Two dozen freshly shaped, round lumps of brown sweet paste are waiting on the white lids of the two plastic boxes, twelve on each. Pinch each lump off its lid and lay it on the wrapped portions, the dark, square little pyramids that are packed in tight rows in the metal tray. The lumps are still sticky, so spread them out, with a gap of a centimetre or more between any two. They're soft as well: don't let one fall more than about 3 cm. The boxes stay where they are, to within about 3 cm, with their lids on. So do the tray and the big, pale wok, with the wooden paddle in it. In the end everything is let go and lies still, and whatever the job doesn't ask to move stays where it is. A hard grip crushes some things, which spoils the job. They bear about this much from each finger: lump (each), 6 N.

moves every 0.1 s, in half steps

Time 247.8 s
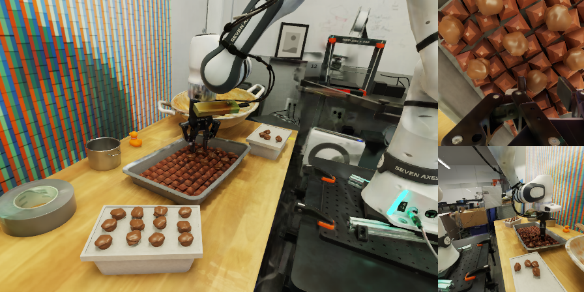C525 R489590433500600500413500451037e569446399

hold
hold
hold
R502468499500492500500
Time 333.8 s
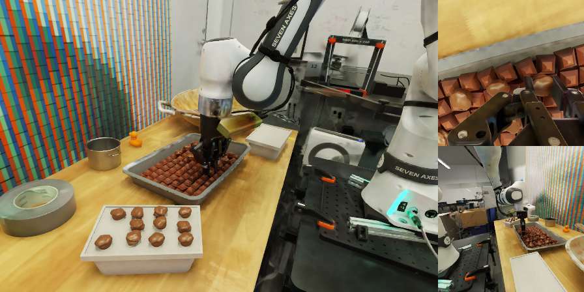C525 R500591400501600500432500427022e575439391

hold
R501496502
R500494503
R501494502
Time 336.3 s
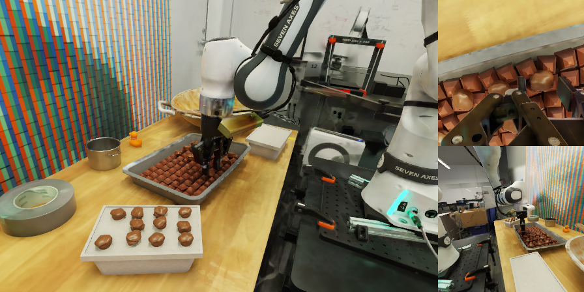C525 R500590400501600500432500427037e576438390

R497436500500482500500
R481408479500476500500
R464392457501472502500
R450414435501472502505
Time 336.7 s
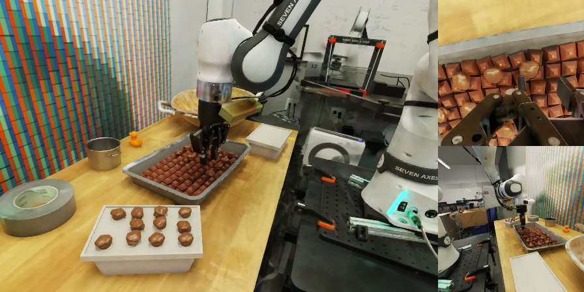C525 R497579397501600500440500420037e582434388

R443446423500474503505
R440478420498476501500
R437498419497478500500
R433508420499478498500
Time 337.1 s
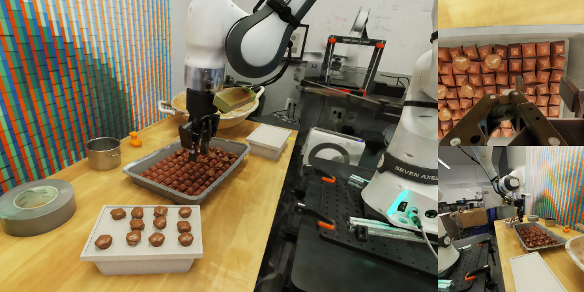C525 R491572385500600500449500414042e583433384

R426512421499478498500
R424516422499478498500
R421518424500478500500
R420520426502478499500
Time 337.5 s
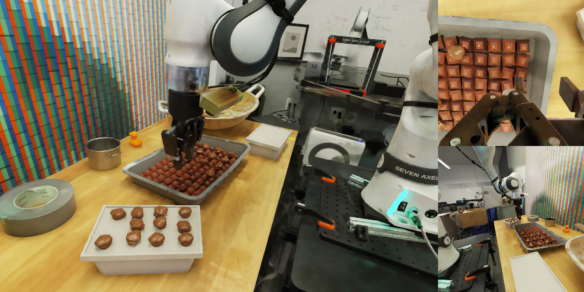C525 R483570374500600499457499410042e579435382

R420520426502478499500
R418520424502478499500
R418520424502480499500
R418522424502480499500
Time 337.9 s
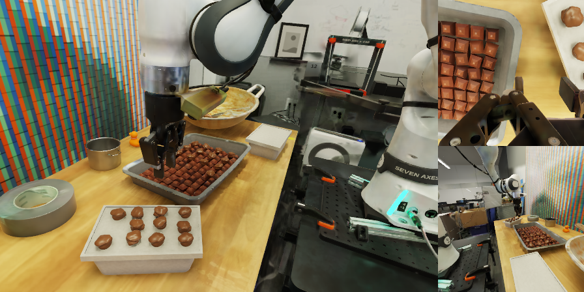C525 R474569361500600499468499405042e572440380

R418526424502480499500
R421528427503480500500
R436530446503484500500
R443536456503486500500
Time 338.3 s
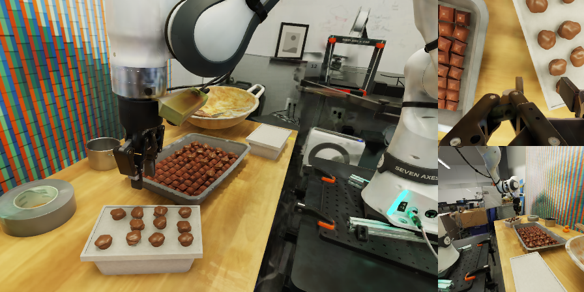C525 R466569351500600499476499403042e566444378

R450540465502488499500
R453540468502488499500
R455540472503488500500
R460538475503490500500
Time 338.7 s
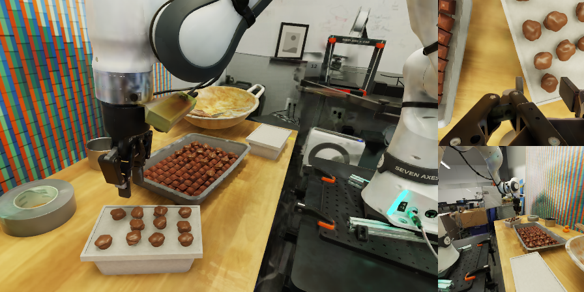C525 R462570346501600499480499402042e562448377

R466538479503490500500
R469536483503492500500
R471534485503492500500
R472534486503492500500
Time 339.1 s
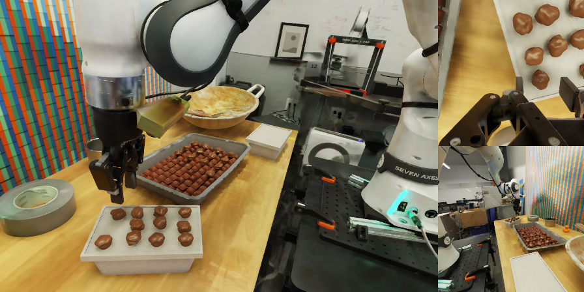C525 R459572343500600499483499402042e560450377

R472534486503492500500
R477532490503494500500
R479532493503494500500
R483530498
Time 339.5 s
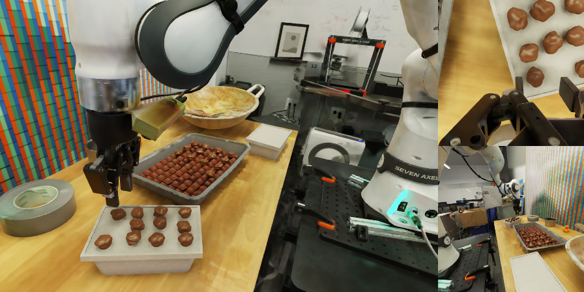C525 R458572341500600498484498401042e558452376

R484530499
R486530501
R487530500
R489526499
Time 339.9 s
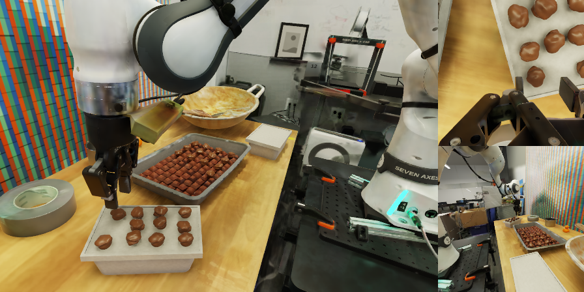C525 R457574341501600499486499401042e557453376

R490520500
R491510502
R494502502
R497496502
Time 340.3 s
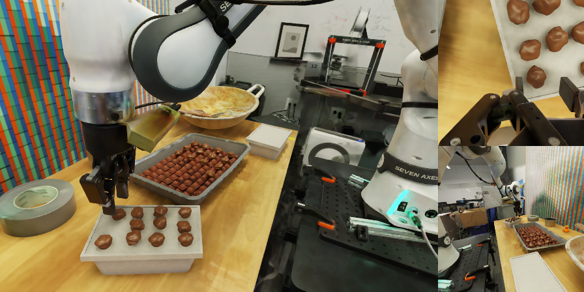C525 R456577341501600499487500401042e555455376

R501494502
R503494500
R504496502
R504496502
R504496502
R504496502
R504496502
R504496502
R506496501
R506498501
